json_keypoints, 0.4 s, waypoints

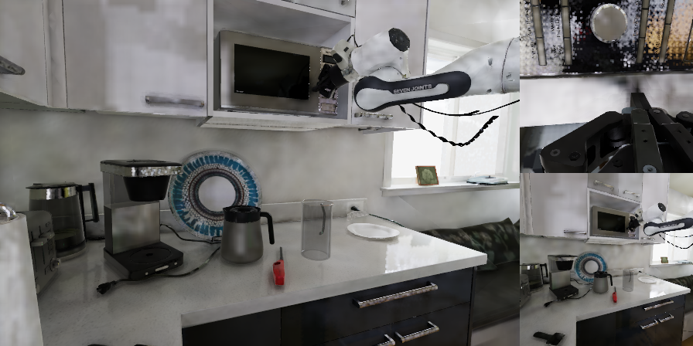R 787 156 621, 98 9 -16, -16 -1 -99, 0. Camera -58 701 376, 93 -35 -8, -35 -94 1
{"arm": {"points": [668.7, 145.8, 639.7, 788.3, 156.6, 630.9, 785.1, 156.3, 610.8]}}

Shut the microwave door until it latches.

{"arm": {"points": [676.7, 147.4, 634.8, 796.1, 160.3, 626.4, 793.0, 160.1, 606.3]}}
